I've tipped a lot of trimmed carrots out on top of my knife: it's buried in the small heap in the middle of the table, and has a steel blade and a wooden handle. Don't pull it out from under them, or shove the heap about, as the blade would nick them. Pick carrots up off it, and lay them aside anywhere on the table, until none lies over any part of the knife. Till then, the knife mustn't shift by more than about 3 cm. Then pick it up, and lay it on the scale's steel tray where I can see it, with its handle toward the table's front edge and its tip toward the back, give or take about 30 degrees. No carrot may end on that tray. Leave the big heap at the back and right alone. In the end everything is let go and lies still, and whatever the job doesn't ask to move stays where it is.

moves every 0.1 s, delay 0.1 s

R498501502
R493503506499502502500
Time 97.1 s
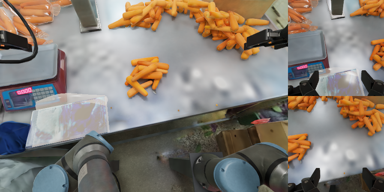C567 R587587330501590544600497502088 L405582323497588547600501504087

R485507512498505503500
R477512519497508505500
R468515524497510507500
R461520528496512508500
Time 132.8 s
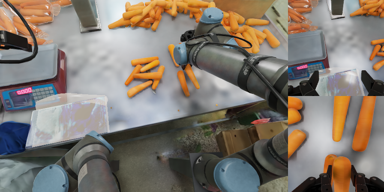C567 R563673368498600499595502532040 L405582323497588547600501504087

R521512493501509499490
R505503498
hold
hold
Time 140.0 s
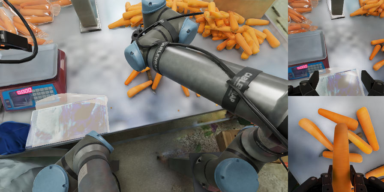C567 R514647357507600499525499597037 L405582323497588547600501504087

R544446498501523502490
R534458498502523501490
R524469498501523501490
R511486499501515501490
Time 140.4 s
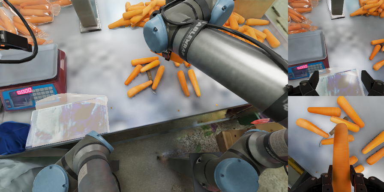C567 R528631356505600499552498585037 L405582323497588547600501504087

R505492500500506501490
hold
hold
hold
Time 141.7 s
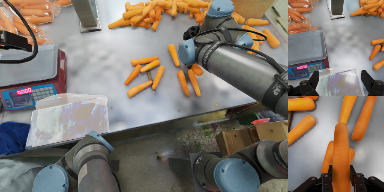C567 R567661360501600501588499547037 L405582323497588547600501504087

R571554473501524502490
R546534479501515501490
R520516489500507500490
R505504497
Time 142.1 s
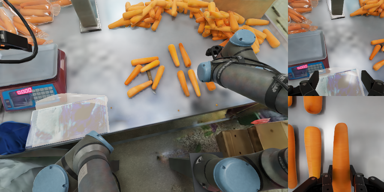C567 R590679352499600503598500522037 L405582323497588547600501504087

hold
hold
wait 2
R500507499
R499513499
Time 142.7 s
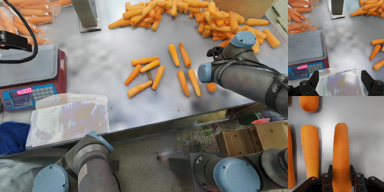C567 R591680352500600502598500520037 L405582323497588547600501504087

R499517499
R500516499
R500511499500499500525
R500507499500499500525
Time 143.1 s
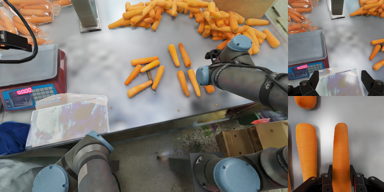C567 R591685352500600502598500520037 L405582323497588547600501504087

R500500500500500500525
R500496500500500500521
R500477500500500500508
R500459500
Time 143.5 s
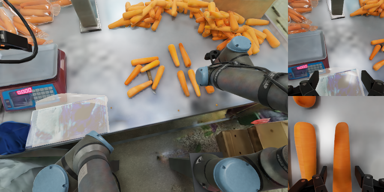C567 R591685351500600502598500521062 L405582323497588547600501504087

R491443502500508500500
R482439504500517500500
R478452505500521500500
R481467504500519500500
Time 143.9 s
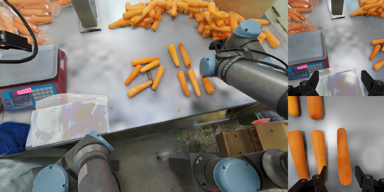C567 R587666352500600502600500509062 L405582323497588547600501504087

R489487502499511500500
R495493501500505500500
hold
hold
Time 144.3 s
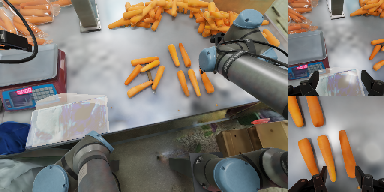C567 R583660353500600501600500495062 L405582323497588547600501504087

R496500502
R484502508500502500500
R466505515500505500500
R448508521500509501500
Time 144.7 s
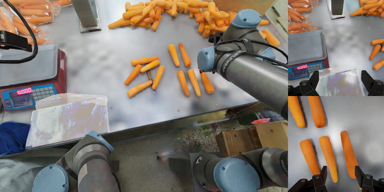C567 R580661355500600501600500494062 L405582323497588547600501504087

R434510523500511501500
R424513522499512500500
R418515519499512500500
R417516514499512500500
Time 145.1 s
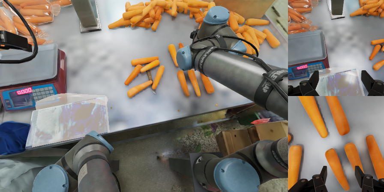C567 R557664363500600501598500481062 L405582323497588547600501504087

R420515508500512500500
R429514503500510500500
R444512500500508500500
R465508500500505500500
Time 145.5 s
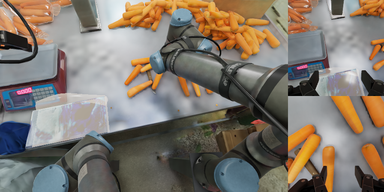C567 R529670366500600500594500467062 L405582323497588547600501504087

R484503500
R496501500
hold
hold
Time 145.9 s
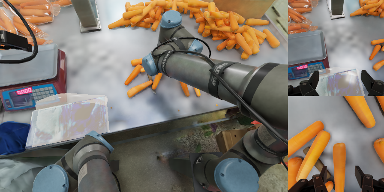C567 R523671366500600500593500464062 L405582323497588547600501504087

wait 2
R500506500500500500494
R500512500500500500494
R500517500499500500494
R500517499
R500517499
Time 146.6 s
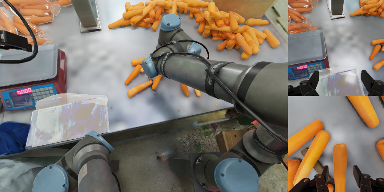C567 R523675366500600500593500464056 L405582323497588547600501504087

R500517500
R500517500
R500517500
R500517499
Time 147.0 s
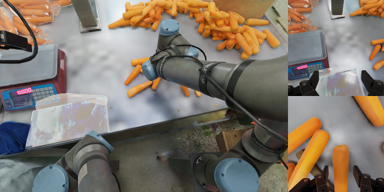C567 R523681366500600500593499464056 L405582323497588547600501504087

R500514500
R501509500
R500505500
R501503499500500500460
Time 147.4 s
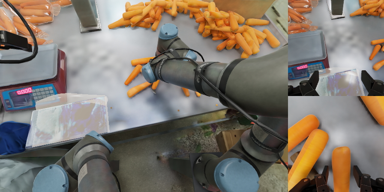C567 R522686366500600500593499464056 L405582323497588547600501504087

R500501499500500500460
R500500500500500500460
R500499500500500500460
R500500500500500501464
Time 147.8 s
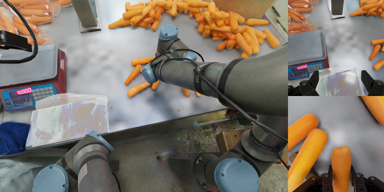C567 R523686366501600500593499464036 L405582323497588547600501504087

R500500500500500501464
R500500500500500500464
hold
hold
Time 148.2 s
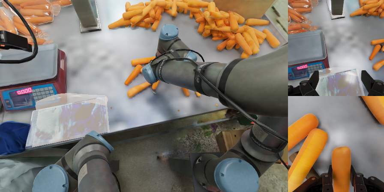C567 R523686366500600500593500464036 L405582323497588547600501504087

hold
hold
R500491501
R500482501
R500459501
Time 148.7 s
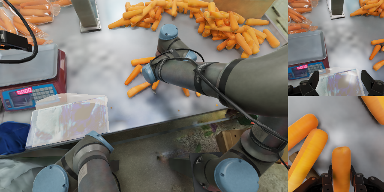C567 R523685366501600499593499464036 L405582323497588547600501504087

R500444500
R500456500
R500482500
hold
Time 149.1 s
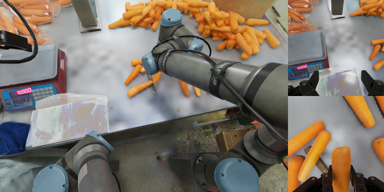C567 R523670366500600500593500464036 L405582323497588547600501504087

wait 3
R502502498500498500490
R507505495501493500490
R513509490501486500490
R519511486502480500490
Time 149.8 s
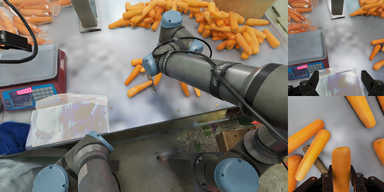C567 R524671365500600500595500469036 L405582323497588547600501504087

R523513482502476500490
R525514480502474500490
R525514479501474500490
R522513481501476500490
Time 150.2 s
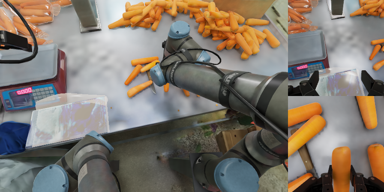C567 R532677358500600502600500498036 L405582323497588547600501504087

R518510484501481500490
R512506490501488500490
R506502496501495500490
hold
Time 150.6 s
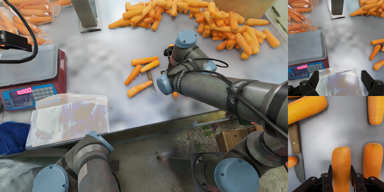C567 R538680353500600503598500520036 L405582323497588547600501504087

hold
hold
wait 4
R500506499
R500512499
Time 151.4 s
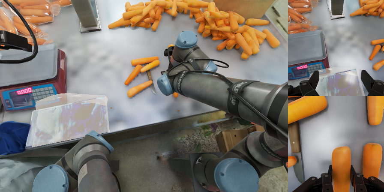C567 R538680353500600503598500521036 L405582323497588547600501504087

R500517499
R499515500
R499510500500500500516
R499505500500500500516
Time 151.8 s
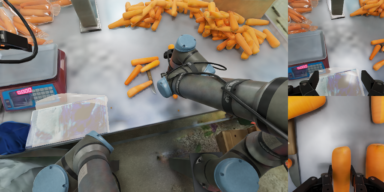C567 R538685353499600504598500520036 L405582323497588547600501504087

R500500499500500500516
R500497499499500500513
R500478499
R499460500
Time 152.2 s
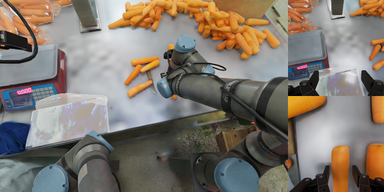C567 R538684352500600503598500520052 L405582323497588547600501504087

R492442507499508501500
R485439512498516501500
R481452514498522501500
R484468511497522501500
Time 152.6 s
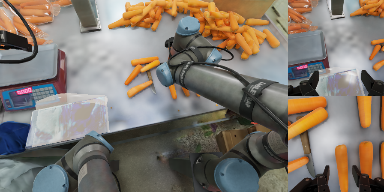C567 R535665355499600501600501508052 L405582323497588547600501504087

R490488506498514501500
R495495503499506501500
hold
hold
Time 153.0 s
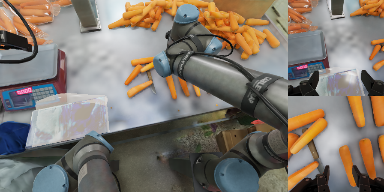C567 R532660357498600500600502492052 L405582323497588547600501504087

hold
R498500501500502500500
R493501505499506500500
R486502510498512501500
R479505516498518501500
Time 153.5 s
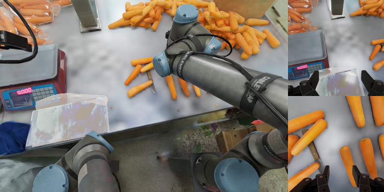C567 R530660358498600500599502488052 L405582323497588547600501504087

R474506519497523501500
R470508522497527501500
R468508523496529502500
R468510523496529502500
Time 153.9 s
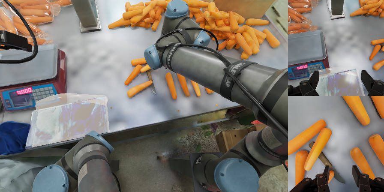C567 R521662365496600497591503459052 L405582323497588547600501504087

R468510523496528501500
R471511520496525501500
R475511516496522500500
R481509512497517501500
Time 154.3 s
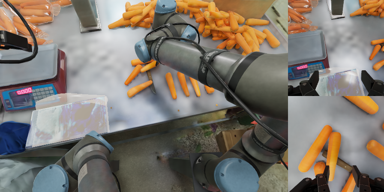C567 R511665373493600494572501431052 L405582323497588547600501504087

R487506508498511500500
R494503504499505500500
R498501501
hold
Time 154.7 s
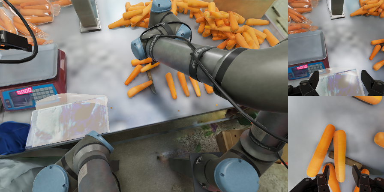C567 R506667376492599493563500422052 L405582323497588547600501504087

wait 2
R499507499
R498513499
R498517499500499501500
R498517499
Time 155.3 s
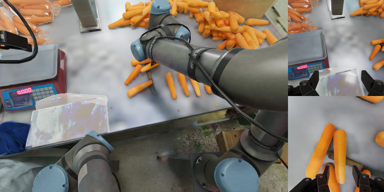C567 R506670376492599493563500422052 L405582323497588547600501504087

R498517498
R499517498
R499517498
R499518499
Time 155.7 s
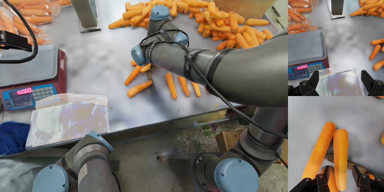C567 R505676376491599493563500423052 L405582323497588547600501504087

R498518499
R498514499
R499509498
R500506499
